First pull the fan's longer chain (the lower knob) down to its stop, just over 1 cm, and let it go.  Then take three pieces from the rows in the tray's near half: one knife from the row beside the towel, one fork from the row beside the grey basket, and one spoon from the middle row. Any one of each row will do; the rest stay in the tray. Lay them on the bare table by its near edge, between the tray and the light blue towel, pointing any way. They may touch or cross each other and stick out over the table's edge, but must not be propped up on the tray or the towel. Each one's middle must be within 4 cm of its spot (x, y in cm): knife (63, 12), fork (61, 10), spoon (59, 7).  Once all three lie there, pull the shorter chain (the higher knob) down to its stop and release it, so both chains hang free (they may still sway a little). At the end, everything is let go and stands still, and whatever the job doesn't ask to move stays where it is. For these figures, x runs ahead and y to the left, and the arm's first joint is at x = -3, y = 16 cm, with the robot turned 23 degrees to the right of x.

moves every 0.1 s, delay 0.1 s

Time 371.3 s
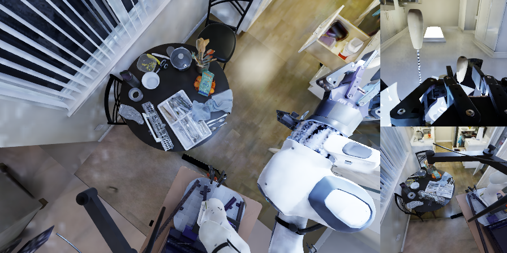C587 R594573286558489581419501558036e538606127

R467526447
R474532454
R480534462
R487527474
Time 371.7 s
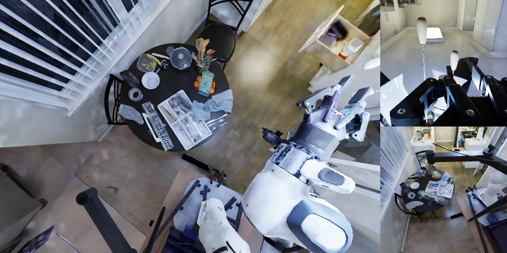C587 R586578275558491581419501558036e532607117

R492518483
R496511490
R497506493
R497505495
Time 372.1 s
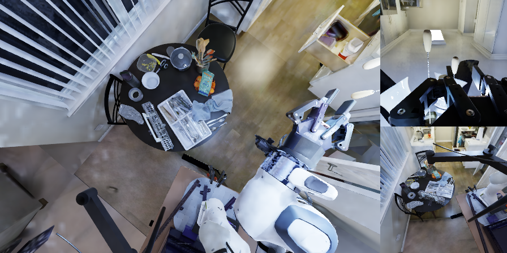C587 R585581272559491580419501559036e529607113

R496504495
R496504495
R497502495
R498501496
